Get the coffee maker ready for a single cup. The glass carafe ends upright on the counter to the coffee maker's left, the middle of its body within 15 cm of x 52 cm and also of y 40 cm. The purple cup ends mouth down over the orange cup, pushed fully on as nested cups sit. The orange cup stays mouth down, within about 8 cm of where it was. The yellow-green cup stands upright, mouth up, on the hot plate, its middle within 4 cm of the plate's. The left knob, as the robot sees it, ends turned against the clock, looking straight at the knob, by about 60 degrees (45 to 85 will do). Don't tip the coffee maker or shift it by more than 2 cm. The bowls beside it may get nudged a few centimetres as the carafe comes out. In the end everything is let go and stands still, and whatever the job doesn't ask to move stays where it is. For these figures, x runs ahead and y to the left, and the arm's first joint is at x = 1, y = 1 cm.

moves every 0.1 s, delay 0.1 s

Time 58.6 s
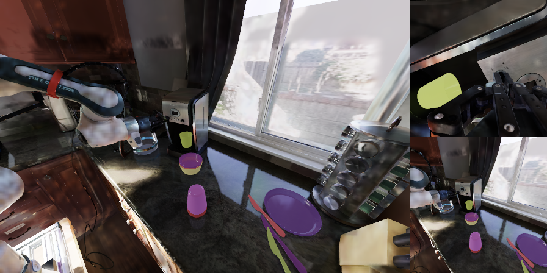C529 R453566416560511579539409483008e343496305

hold
hold
hold
hold
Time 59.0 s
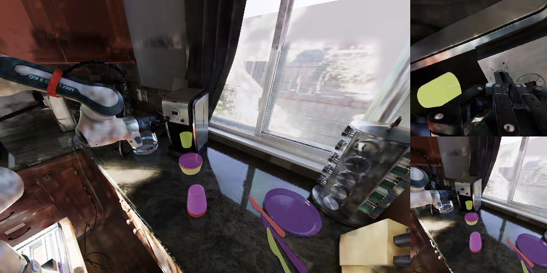C529 R453566416560511579538409484008e343496305

R500501500500500501522
R500501500500500501522
R500501500500500501522
R499499501501499501513
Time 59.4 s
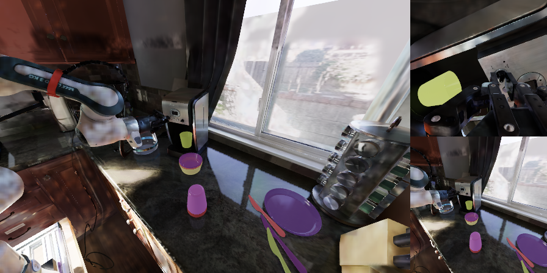C529 R453566416561512579539409484022e343496305

R499499502
R499499502
R499499502
R499499502
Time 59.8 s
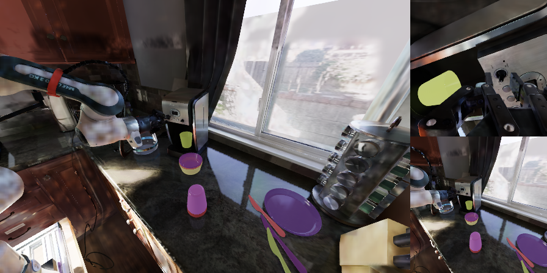C529 R454566416561512579539409484030e343496305

R499499502
hold
hold
hold
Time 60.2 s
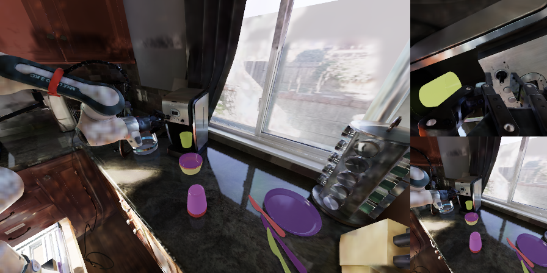C529 R453566416560513579540410484030e344495304

R494499493500500499540
R489498486500500499540
R485498480500500499540e494493474
R483498476500500499540e495491470
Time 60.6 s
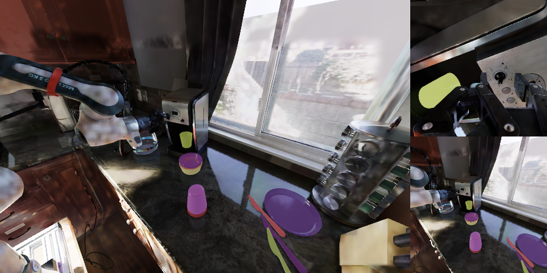C529 R452565415560512579540410484046e343495303

R484499476499501499536
R487501479499501499527
R492502483499502499518e504490479
R494502485499502498508e507489481
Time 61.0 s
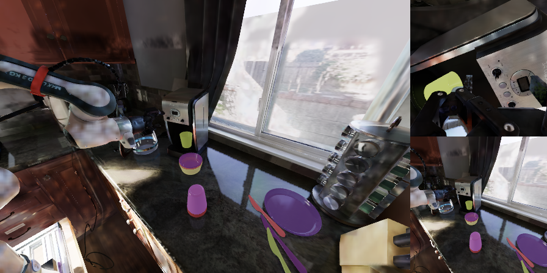C529 R448564411559512580541410484083e342493296

R494502486
R494502486
R494502486
R494501487e506492482
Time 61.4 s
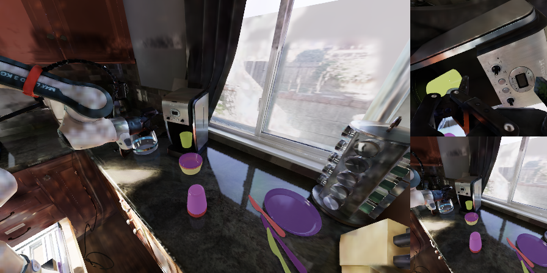C529 R446564408559512580541410484087e343491292

R495501489e506493485
R497501491
R499503493
R500502494
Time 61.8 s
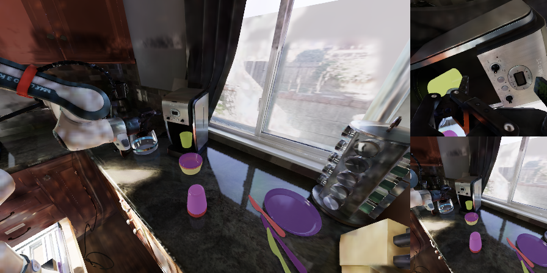C529 R445564407559512580541410484087e344490289

R500502494
R499501495
R499501495
R499501497
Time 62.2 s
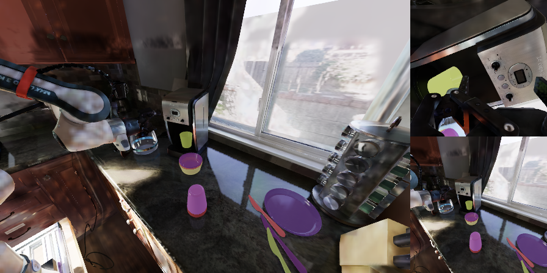C529 R445564406560512579540410484087e344489289

hold
hold
hold
hold
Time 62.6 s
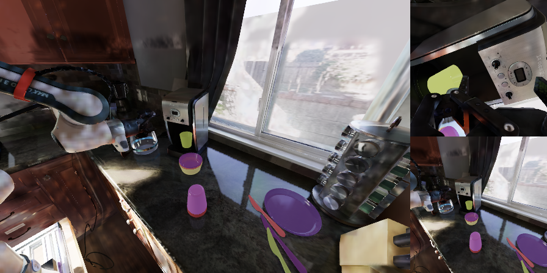C529 R445565405560512579539409484087e344489288

hold
hold
hold
hold
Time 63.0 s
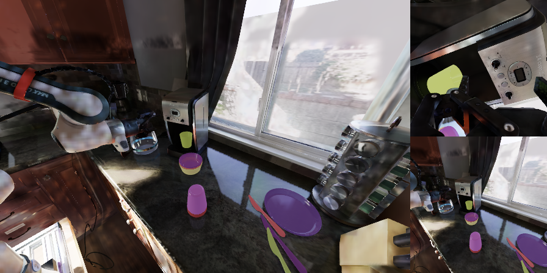C529 R445565405560512579539409484087e344489288

hold
hold
hold
hold
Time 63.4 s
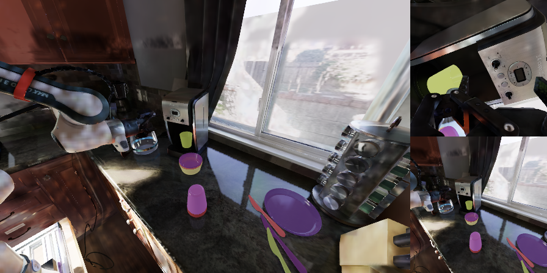C529 R445565405560512579539409484087e344489288

hold
hold
hold
hold
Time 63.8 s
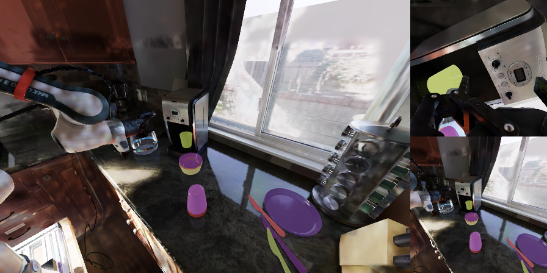C529 R445565405560512579539409484087e344489288

done
